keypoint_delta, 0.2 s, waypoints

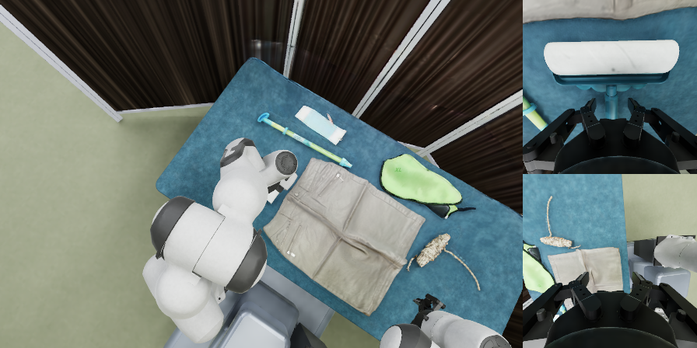R 393 919 -186, -2 100 0, -65 -1 -76, 85. L 2 1189 277, -22 96 15, -60 -1 -80, 64. Camera 1219, 0 98 22, 100 0 0

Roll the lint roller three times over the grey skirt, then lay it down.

L500442499488501484513500517
